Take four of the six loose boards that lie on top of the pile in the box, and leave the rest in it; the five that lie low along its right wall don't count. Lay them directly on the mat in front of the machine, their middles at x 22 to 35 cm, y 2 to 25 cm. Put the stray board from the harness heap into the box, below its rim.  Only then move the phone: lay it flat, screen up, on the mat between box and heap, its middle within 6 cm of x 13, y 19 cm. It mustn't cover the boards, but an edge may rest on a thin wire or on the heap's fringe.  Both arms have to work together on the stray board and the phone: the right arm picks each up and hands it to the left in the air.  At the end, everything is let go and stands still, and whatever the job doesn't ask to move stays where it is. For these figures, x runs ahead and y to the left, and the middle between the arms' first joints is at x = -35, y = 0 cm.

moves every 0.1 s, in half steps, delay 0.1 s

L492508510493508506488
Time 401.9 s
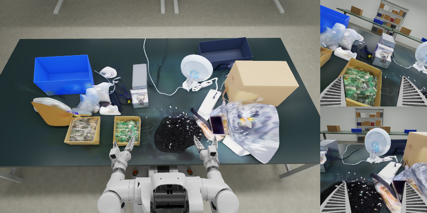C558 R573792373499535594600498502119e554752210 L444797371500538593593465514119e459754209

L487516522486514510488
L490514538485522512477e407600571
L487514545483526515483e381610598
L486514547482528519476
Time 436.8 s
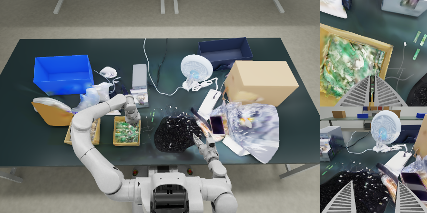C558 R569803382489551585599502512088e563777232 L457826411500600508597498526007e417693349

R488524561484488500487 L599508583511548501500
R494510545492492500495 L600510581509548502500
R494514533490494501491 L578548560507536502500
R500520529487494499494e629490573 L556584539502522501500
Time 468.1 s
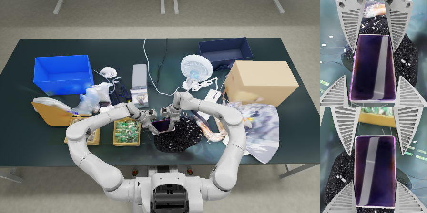C558 R516821407480598495481502598089e592721357 L497822404549586509520499402100e403707342

L499500498500500500488
L498500499500500500488
L498500499500500500488
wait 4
R500500500498500501525
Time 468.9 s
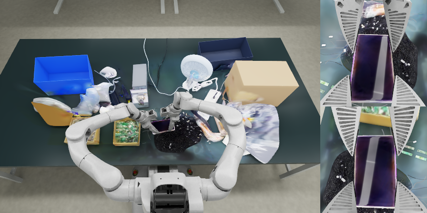C558 R515821407480598495481501598089e592721357 L497822403550586509520499402093e402707341

R500500500498500501525
R500500500500500500517
R499502496
hold
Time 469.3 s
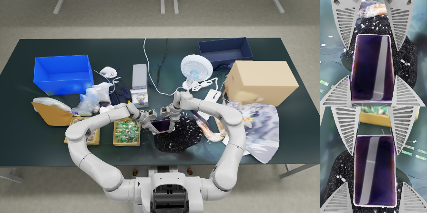C558 R515821407480598494481502598111e592721357 L496822403550586509520499402093e402707341

hold
hold
R507478502
R511454503
R544428509 L497502497501488502490
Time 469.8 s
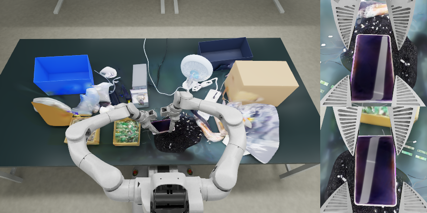C558 R516818407480598494481502598111e593720356 L496822403550586509520499402093e402707341

R571416518 L492504492501474502490
R596436526 L485508481498460501490
R606458525 L477512477498452501490
R584474519 L474514474498450501490
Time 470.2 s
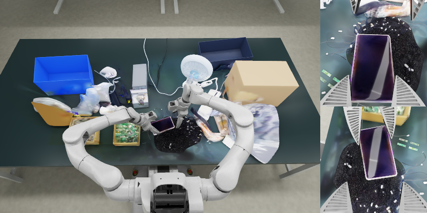C558 R531805410480598494481502598111e601713353 L495822402546586520541499409093e399709338

R558480515 L474514474498452501490
R531490506e514476490 L477514475498452501490
R513496503e503474495 L482510478498448501490e487536481
R498490507 L484508479500446500490e492542488
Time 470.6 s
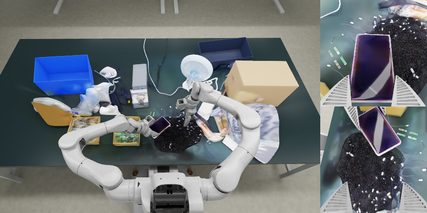C558 R541803411480598493482503598111e607710349 L490824398536587535571499430093e394713333

R497494503 L483522469498446499490
L487518475498448499490
L488516480498450499490
Re498478501 L498512484499464498490
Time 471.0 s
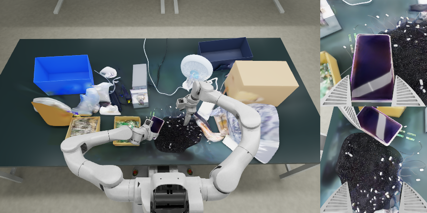C558 R541802412480598494482502598111e607708349 L485828393519587545593499462093e395718333

Re496474499 L502482516506474498490
R498490509 L503468534510472499490
L504474530510470499490
L499506521510480499490
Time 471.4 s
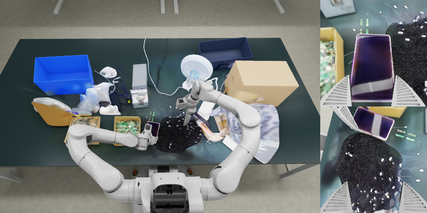C558 R541802412480598494481502598111e606705349 L483832389508588546599499485093e406708345

L491548505506492500490e548514533
Re496478499 L488572493e540532525
Re496476499 L498566501
R498494507 L501548504
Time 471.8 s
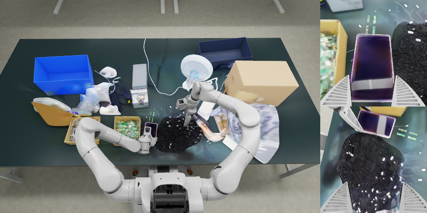C558 R541803412480598494481502598111e606704349 L482841390505587549600499491093e417707352

L498536499
L501518502e526498512
L500506500e523490510
R500500500 L500500500
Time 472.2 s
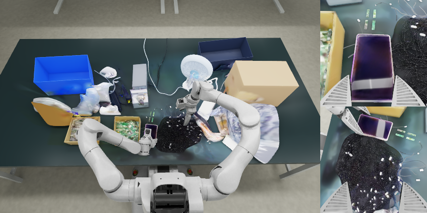C558 R541802412480598494481502598111e606703349 L482846389505587549600499491093e419711353

R500500500 L500500500
L498504499
hold
hold
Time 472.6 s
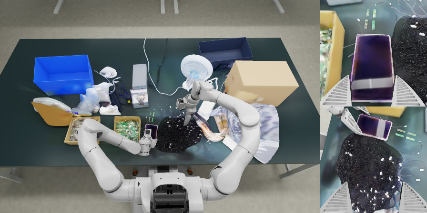C558 R541802412480598494482502598111e606703349 L482846389505587549600499491093e419711353

hold
L501500502500500500516
L501500502500500500516
L500500500500500500512
hold
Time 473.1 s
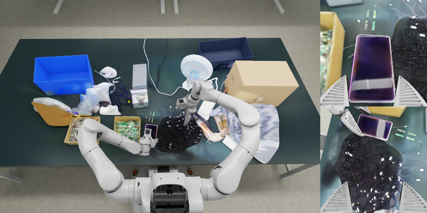C558 R541802412480598494481502598111e606703349 L482846389505587549600499491105e419711353

hold
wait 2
L500474500
L502450499
L519454518492500500476
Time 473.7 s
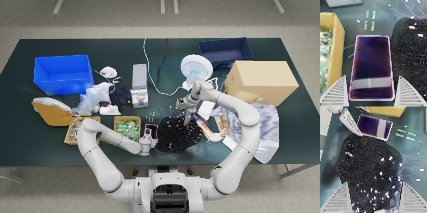C558 R541802412480598494481502598111e606703349 L482843388505587549600499491106e419709353

L536470532482498503476e549428514
L544484542480500503462e572432522
L555484551482502503474
L552492546478500504462
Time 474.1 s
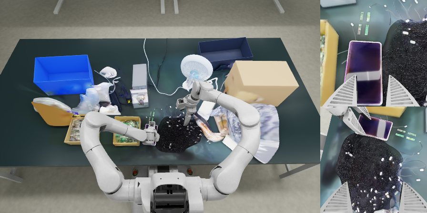C558 R541802412480598494481502598111e606703349 L490838393504593537600499493059e427699355

L551496542478500502475
L542516532480500501470e571500516
L532532527484500502482e571516516
L509540516492502502487
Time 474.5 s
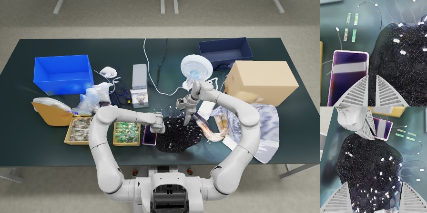C558 R541802412480598494481502598111e606703349 L499839402503597523600499494008e438697358

L491544505
L475530499
L472512497
L470504498
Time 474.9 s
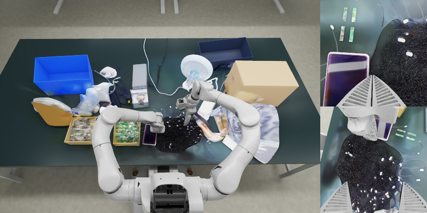C558 R541802412480598494481502598111e606703349 L497846403502598521600499493000e442700359

L469502500
L466502503
L465500501
L467500501
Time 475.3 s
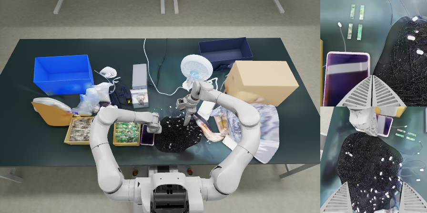C558 R541802412480598494481502598111e606703349 L491847403503598521600499493000e438700358

L468500503
L471500501
L473502501
L484498500
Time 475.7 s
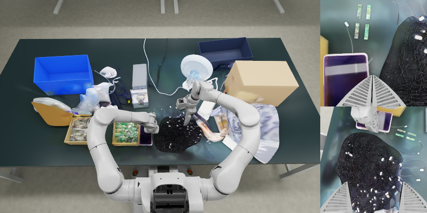C558 R541802412480598494481502598111e606703349 L487847403504598521600498493000e434699358

L491496498
L495492497
L499490498
L500468492
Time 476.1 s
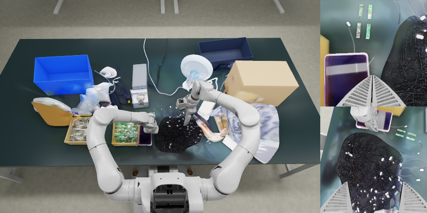C558 R541802412480598494481502598111e606703349 L486846403503598521600499492000e434698357

L503446487
L502420485
L497406482
L497422488
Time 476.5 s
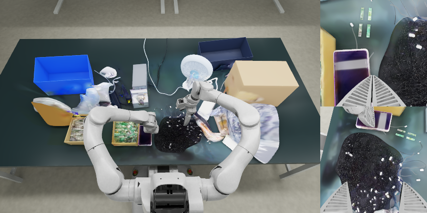C558 R541802412480598494481502598111e606703349 L487835398502598520600500492000e431692355

L498444494
L499470496
L499486498
L499496498
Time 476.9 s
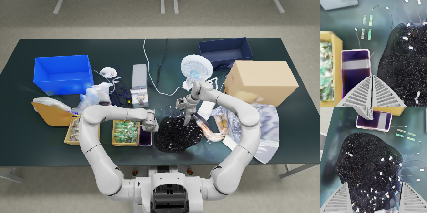C558 R541802412480598494481502598111e606703349 L486826397502598521600499492000e427685352

hold
hold
hold
hold
hold
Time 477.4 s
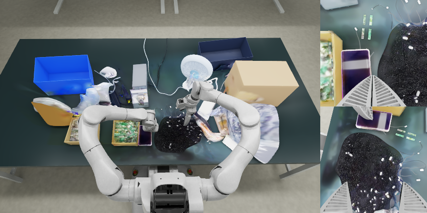C558 R541802412480598494481502598111e606703349 L486826397502598521600499493000e428686352

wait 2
L505530509
L509560518
L511590524
L511602526
L504580515
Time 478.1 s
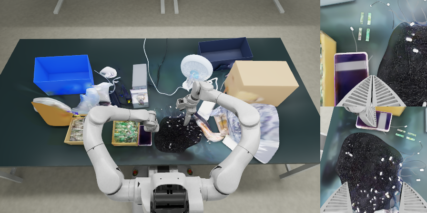C558 R541802412480598494481502598111e606703349 L488837401503598521600499493000e432692355

L496552507
L485526504
L475512500
L477506500
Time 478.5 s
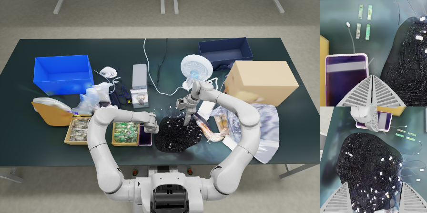C558 R541802412480598494481502598111e606703349 L487846403503598521600499493000e435699358

L477506500
L487496497
L498488494
L501462487501500502514
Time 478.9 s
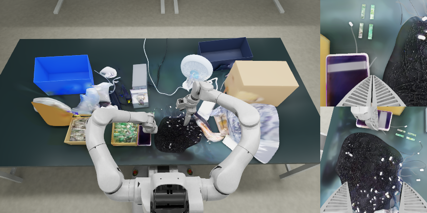C558 R541802412480598494481502598111e606703349 L485846403503598521600499493000e432697357

L502438483500500500510
L499424488502498499533
L496422486502500499526
L499436490502500499528
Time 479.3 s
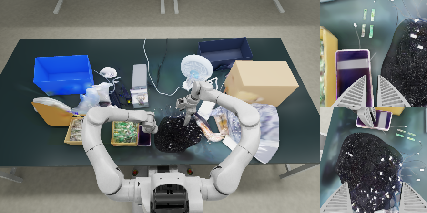C558 R541802412480598494481502598111e606703349 L485834398502598520600499493026e429690354

L500448492502500499517
L499472496500500500509
L501490502
hold
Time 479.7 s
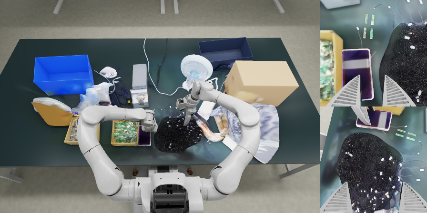C558 R541802412480598494481502598111e606703349 L485826396502598520600499493048e426685351

hold
hold
hold
hold
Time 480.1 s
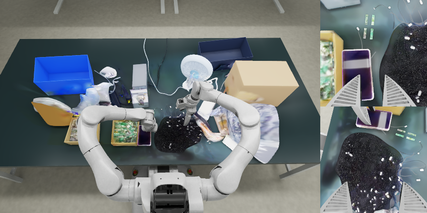C558 R541802412480598494481502598111e606703349 L485826397502598520600499493048e426685351

hold
hold
hold
hold
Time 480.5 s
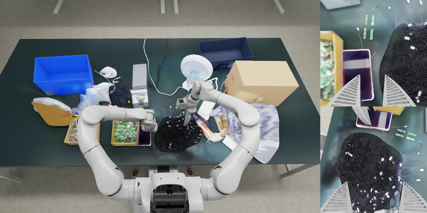C558 R541802412480598494481502598111e606703349 L485826397502598520600499493048e426685351

hold
hold
hold
hold
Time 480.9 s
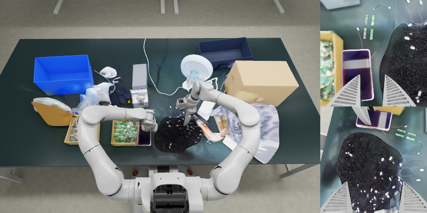C558 R541802412480598494481502598111e606703349 L485826397502598520600499493048e426685351

done
